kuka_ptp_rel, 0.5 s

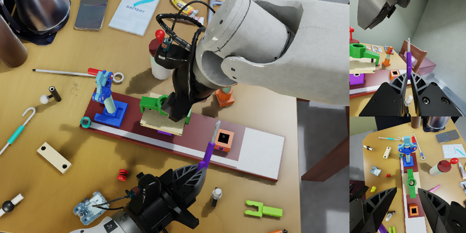R joints 13 -65 -20 -98 98 51 4, 402 74 215, 10 40 -91, 95 -30 -3, 49. L joints 137 -76 -79 -131 -17 12 -22, 287 13 154, 73 -65 -21, -56 -74 37, 12. Camera 92 42 834, 40 4 -91, 11 -99 0

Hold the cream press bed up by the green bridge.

R: PTP_REL {A1 4.22, A2 -9.97, A3 -8.17, A4 8.96, A5 -3.84, A6 -2.13, A7 10.76}
R: GRIP(49.7)
L: GRIP(0.0)
